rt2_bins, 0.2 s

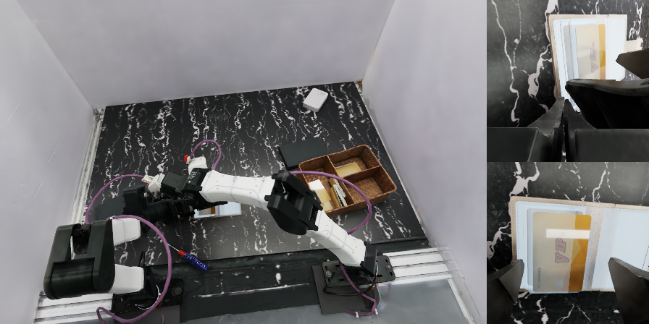R 265 123 30, 51 -5 -86, 10 -99 11, 89. L 243 184 17, 50 -67 -55, -9 -67 74, 0. Camera -143 26 891, 54 -4 -84, -10 -99 -2

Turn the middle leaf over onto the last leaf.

0 128 128 128 129 128 128 7 128 128 128 128 127 128 255
